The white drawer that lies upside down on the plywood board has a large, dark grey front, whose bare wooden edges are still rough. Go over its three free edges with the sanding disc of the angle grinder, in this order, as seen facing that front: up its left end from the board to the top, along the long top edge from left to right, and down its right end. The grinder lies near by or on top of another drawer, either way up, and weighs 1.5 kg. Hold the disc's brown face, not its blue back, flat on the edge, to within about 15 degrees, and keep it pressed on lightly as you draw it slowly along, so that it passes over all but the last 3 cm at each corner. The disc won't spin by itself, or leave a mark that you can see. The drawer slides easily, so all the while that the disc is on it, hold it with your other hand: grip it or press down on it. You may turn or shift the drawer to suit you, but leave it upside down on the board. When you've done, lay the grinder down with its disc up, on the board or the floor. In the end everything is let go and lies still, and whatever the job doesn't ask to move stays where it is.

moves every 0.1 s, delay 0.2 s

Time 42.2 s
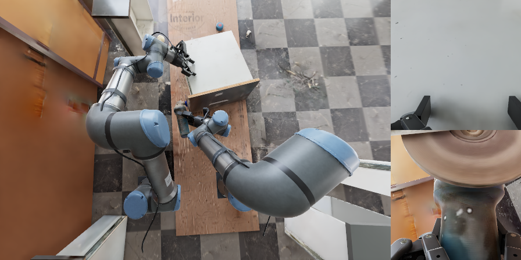C582 R477697298410528535517594469057 L505690373577564499510487401088

R500487502 L499504498
R500487503 L499504498
R500487503500501500490 L500504498
R499487503 L500504498
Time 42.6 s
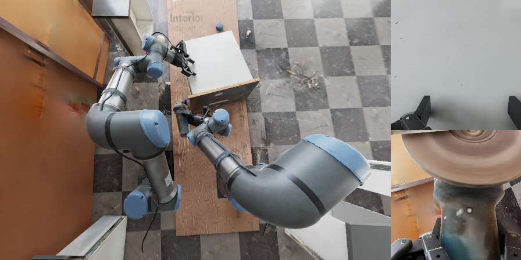C582 R477692299411528535517594469057 L505690373577564499510487401088

R499487503 L499504498
R499487503 L499504498
R499487502500501500490 L500504498
R500487502 L500504498
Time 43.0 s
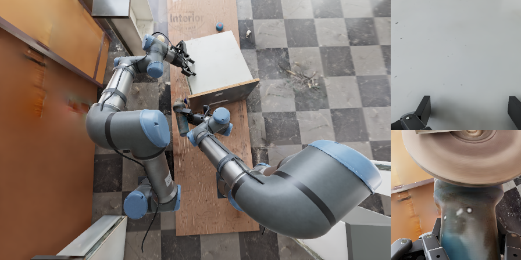C582 R477688300411528536517594469057 L505690373577564499510487401088

R499487502 L499504498
R499487503 L499504498
R499487503501501499490 L499504498
R500487503 L500504498
